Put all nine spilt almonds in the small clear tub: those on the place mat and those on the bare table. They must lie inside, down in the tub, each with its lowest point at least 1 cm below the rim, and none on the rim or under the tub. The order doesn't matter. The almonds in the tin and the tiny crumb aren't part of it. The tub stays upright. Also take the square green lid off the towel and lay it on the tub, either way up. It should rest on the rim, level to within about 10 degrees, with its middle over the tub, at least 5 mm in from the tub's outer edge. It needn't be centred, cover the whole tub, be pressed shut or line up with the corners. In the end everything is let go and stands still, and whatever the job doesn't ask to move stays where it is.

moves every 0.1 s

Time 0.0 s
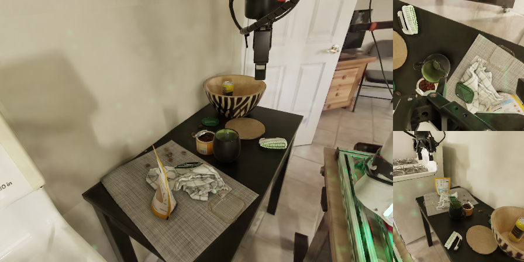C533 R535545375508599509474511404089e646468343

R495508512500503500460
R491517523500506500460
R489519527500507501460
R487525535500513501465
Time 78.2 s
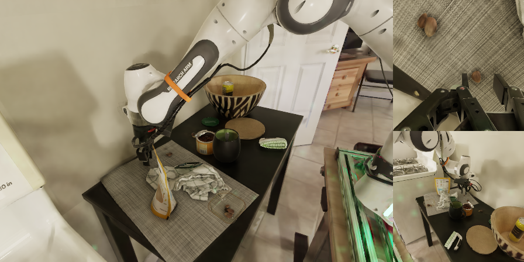C533 R448634407492600500493500400038e555512383

hold
R499503500
R498506500
R498507499
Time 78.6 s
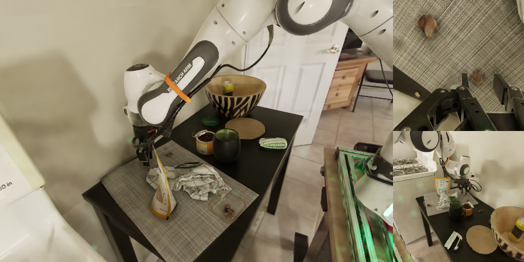C533 R448634408492600501492500400038e555512383

R498508499
R497508499
R497508499
R497508500
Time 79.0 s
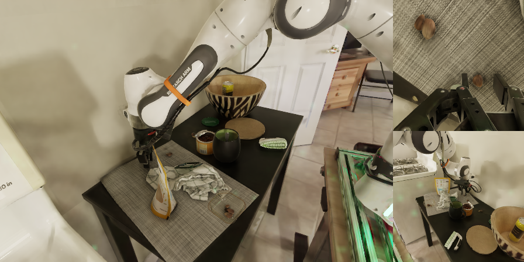C533 R448637407493600500492500400038e554514383

R497509500
R497509500
R497509500
R497508500
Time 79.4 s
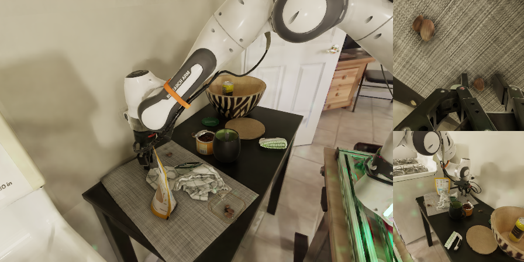C533 R448639408493600500492500400038e554516383

R497509500
R498512499
R498514499
R500500500500500500500
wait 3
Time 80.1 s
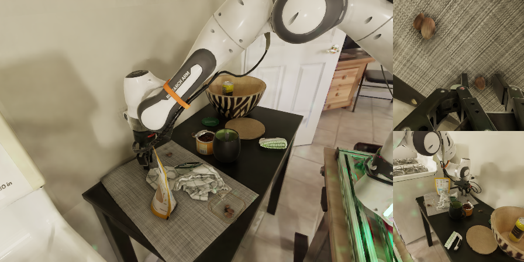C533 R448639408493600501492500400038e554516383

R500500500500500500462
R500500499500500500462
R501500499500500500466
R501501499500500500475
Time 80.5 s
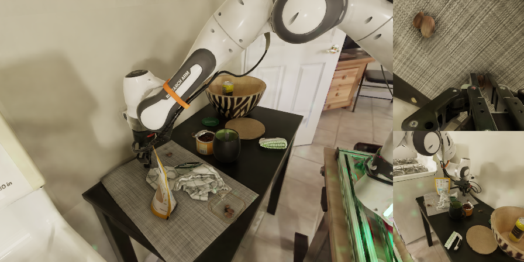C533 R447638408493600501492500400014e553516383

R502501500500500500484
R502501500500500500488
R502501500500500500488
R502501500500500500488
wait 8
R510481498500501500490
R519461497
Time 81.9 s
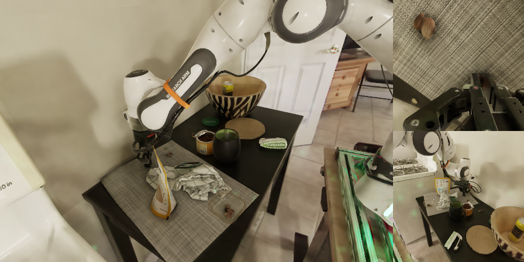C533 R448638408493600501492500400012e554516383

R537450494500506499490
R550440490499510500490
R557444486499512500490
R558452483498512500490
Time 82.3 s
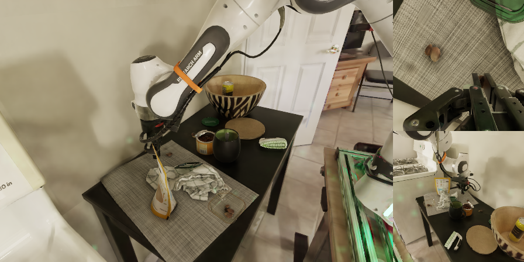C533 R460627407496600503484502401012e561501381

R556460481498511501490
R539471484498508502490
R535473480498508502490
R532474476498509502490
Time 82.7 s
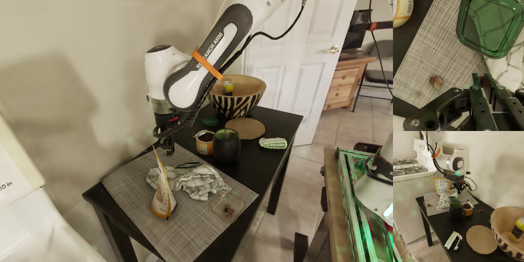C533 R473621403498600502475502403012e570489377

R534472472498510502490
R524475476499507503490
R523474471499507503490
R523474467499508503490
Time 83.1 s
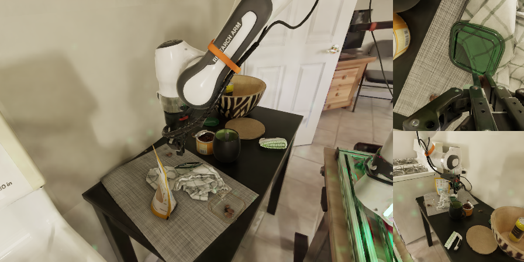C533 R482617397500600502467502406012e576483373

R526474462499509503490
R518477469499507503490
R519478468499507503490
R520479466498508503490
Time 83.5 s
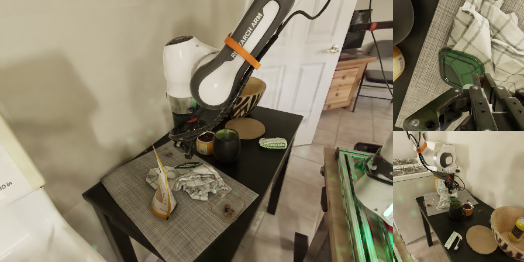C533 R490614388501600503460503408012e582477369

R523480461498509503490
R516482468498507503490
R516483466499507503490
R517485463499508504490
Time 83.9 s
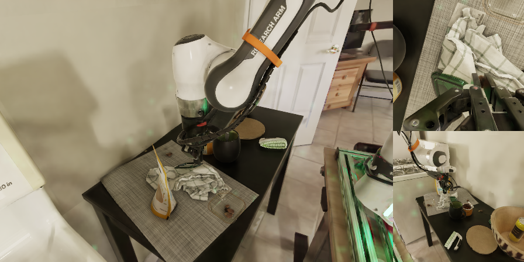C533 R497613380502600502453503412012e587474365

R520487458499509503490
R514488466498507503490
R514490465498507503490
R514493465498508504490
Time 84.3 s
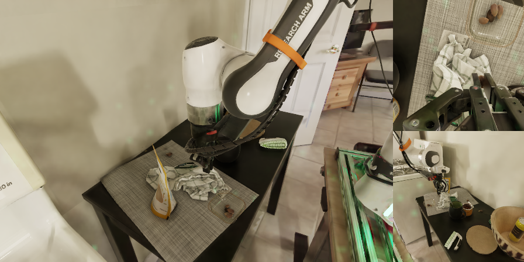C533 R503613371502600502447503415012e591471362

R517497460499510503490
R511495467499507503490
R509501467499507503490
R508507468499508504490
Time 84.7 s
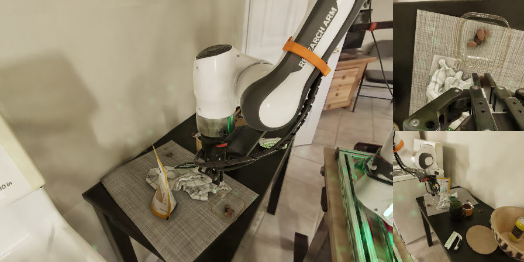C533 R510616361503600501440503420012e594470359

R509514465498509503490
R505510473499506503490
R500518477499504503490
R495526482499503503490
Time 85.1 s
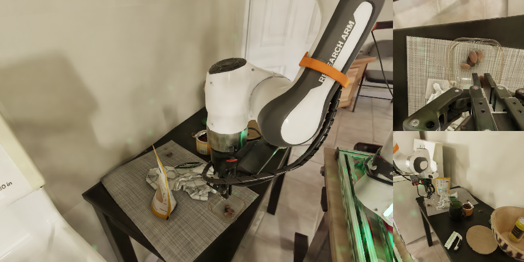C533 R515620354503600501435502424012e593470357

R494535483499502503490
R492535487
R489531491
R486521494
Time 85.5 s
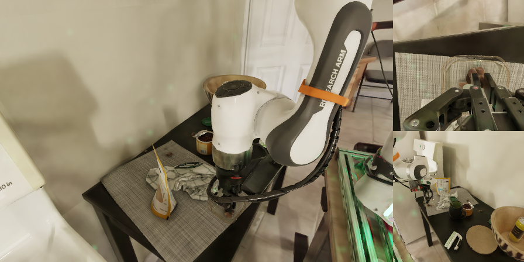C533 R517631351502600500433501426012e585474358

R484512496
R482504496500500502514
R480499496500499503508
R489479496500499503508
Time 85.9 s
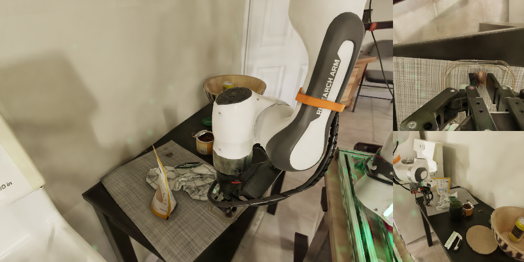C533 R518634351502600500433501426020e583476358

R499461496
R499462496
R501466497
R499475499
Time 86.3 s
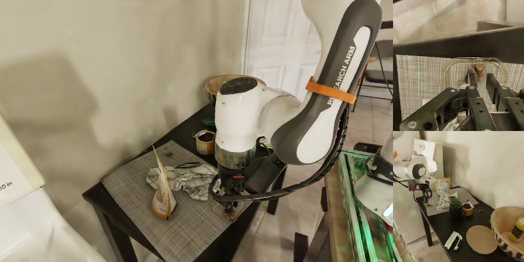C533 R518629350501600500432501427020e587473357

R498483500
R496488499
R495490499
R494490499
